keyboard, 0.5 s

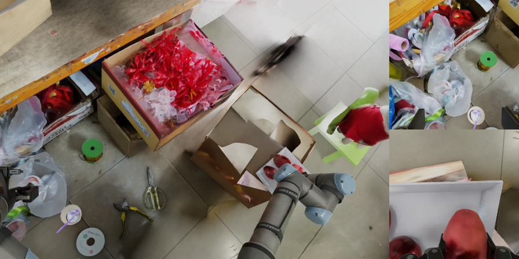R 684 1131 299, -17 97 20, -76 0 -65, 44. L -279 923 188, -5 88 48, 99 0 11, 87. Camera 1525, 23 89 40, 97 -25 0

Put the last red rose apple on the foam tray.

R> f17 x41
